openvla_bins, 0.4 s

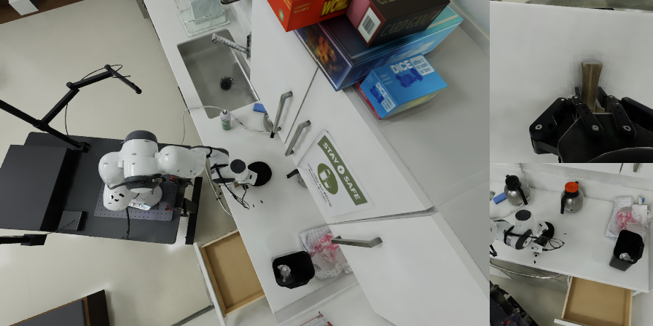R -18 114 1313, 3 29 96, -45 -85 28, 37. Camera 1296, 0 -31 -95

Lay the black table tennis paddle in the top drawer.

128 128 127 128 128 128 1
